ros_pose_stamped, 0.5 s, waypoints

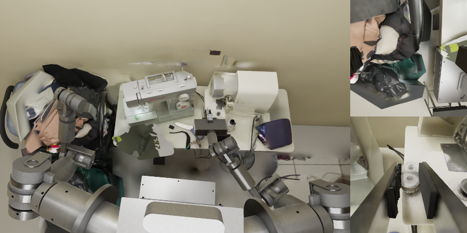R 525 -128 148, 86 8 -50, 9 -100 0, 18. L 414 518 206, 1 -2 -100, -5 -100 2, 96. Camera 3 23 1458, 34 2 -94, 8 -100 1
right_pose: {position: {x: 0.5250, y: -0.1276, z: 0.1480}, orientation: {x: -0.865, y: -0.040, z: -0.499, w: 0.020}}
right_gripper: {position: 0.0176}
left_pose: {position: {x: 0.4145, y: 0.5180, z: 0.2062}, orientation: {x: 1.000, y: -0.026, z: 0.007, w: 0.011}}
left_gripper: {position: 0.0958}

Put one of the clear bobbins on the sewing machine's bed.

right_pose: {position: {x: 0.4924, y: -0.1301, z: 0.1932}, orientation: {x: -0.865, y: -0.040, z: -0.499, w: 0.020}}
right_gripper: {position: 0.0145}
